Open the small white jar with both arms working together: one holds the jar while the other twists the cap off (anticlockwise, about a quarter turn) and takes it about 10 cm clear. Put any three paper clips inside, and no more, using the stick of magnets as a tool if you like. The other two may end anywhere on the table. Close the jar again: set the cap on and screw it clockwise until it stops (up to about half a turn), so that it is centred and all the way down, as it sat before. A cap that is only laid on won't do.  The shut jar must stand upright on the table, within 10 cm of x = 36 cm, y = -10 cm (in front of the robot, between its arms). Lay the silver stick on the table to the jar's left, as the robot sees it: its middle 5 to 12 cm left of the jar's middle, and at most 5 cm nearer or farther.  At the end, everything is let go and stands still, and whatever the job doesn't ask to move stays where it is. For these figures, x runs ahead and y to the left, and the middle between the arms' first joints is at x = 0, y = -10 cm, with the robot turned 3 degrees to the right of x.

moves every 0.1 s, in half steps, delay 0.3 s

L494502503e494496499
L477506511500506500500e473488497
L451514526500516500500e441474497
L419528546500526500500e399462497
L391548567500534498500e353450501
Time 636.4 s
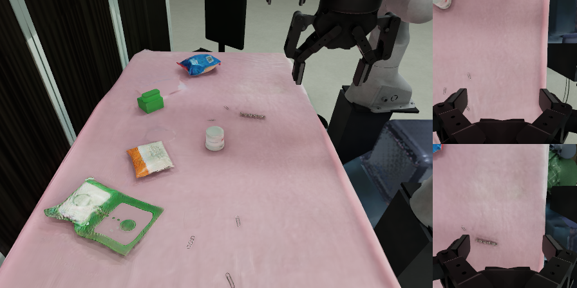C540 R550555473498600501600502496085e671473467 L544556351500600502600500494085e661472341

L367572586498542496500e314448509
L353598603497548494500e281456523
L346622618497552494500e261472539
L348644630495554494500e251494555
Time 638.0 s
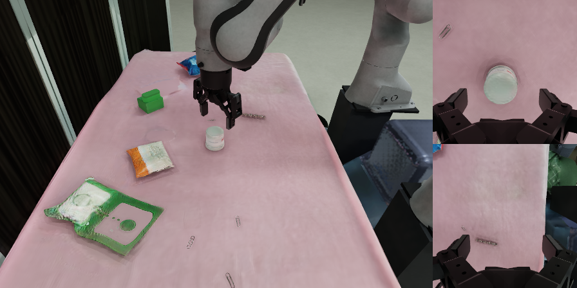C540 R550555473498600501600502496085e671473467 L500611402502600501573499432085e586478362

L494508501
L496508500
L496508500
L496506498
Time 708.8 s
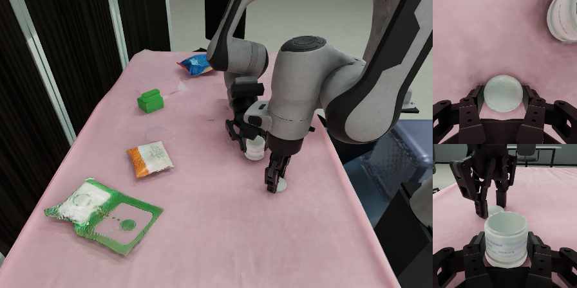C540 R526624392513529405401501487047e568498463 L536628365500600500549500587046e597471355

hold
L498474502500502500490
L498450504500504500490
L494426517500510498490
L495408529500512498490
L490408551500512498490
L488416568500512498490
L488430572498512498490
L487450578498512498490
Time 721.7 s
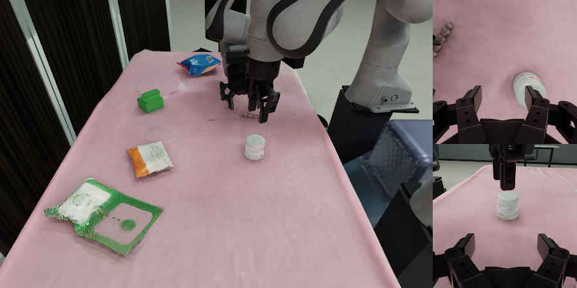C540 R523615434512530405401499487074e573493478 L528606408498600500533501406052e604469358

R490454586 L499540583499542494500
R490454588496500496500 L499542583499542494500
R490454588496500496500 L497544583499542494500
R488454590496500496500 L497548581500542496500
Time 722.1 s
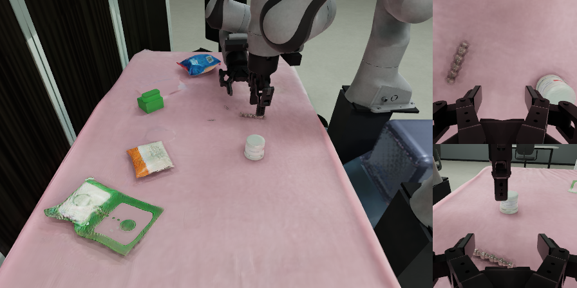C540 R522611448512531406401499487074e575492482 L529608419498600500515500401052e600472362

R488454590496498496500e498508518 L497554579500542496500
R488454590496498496500e494512517 L499558577500540496500
R488460586496498496500 L497556565500534496500
R489468576495496494500 L494550551500528496500
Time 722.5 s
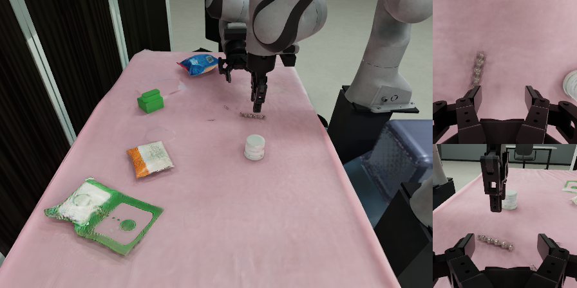C540 R521606462511530405401498488074e576492486 L529613428499600500496500400052e595475366

R489476564495496494500 L493544541502522498500
R490482551495496494500 L492538533502520498500
R491486541495496494500 L493532529502516498500
R493488527495496494500e478524499 L495526525502514498500
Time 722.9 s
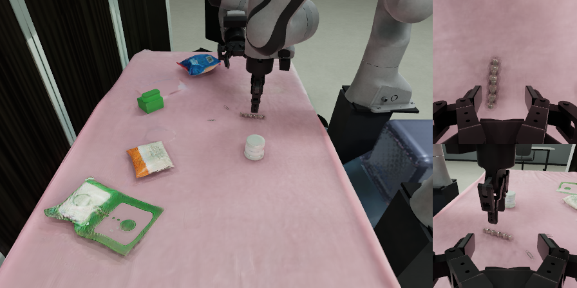C540 R520601474511531405401498488074e577492489 L530618434500600499484499401052e590478370

R494492515495496494500e477522491 L497528525502514498500
R494494505496496496500 L499532524502514500500
R492496497 L499532522502512500500
R491496493 L498532520504510498500
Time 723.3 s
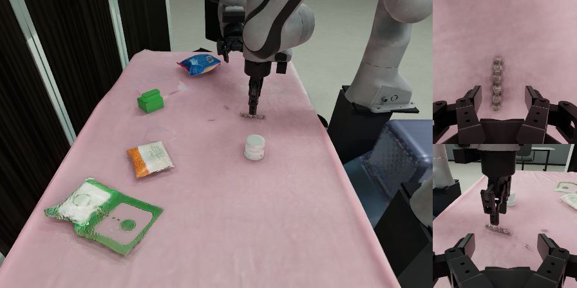C540 R520599480511530405401499488074e576493491 L529620436500600498479498402052e588480372

R491494493 L498532518504508498500
R489496495e482514482 L496530519504508498500
R490498497e484512482 L496530517502506500500
R492500499 L496528517502506500500
